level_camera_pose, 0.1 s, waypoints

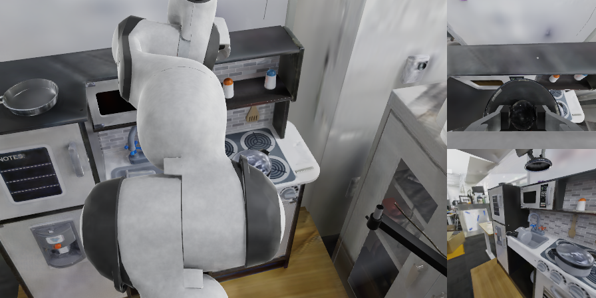R -88 555 861, -16 86 49, 96 3 28, 30. Camera 991, 1 69 72, 100 -2 0
R478639465484586549596503528030

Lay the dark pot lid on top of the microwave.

R472637475489587549597500522022
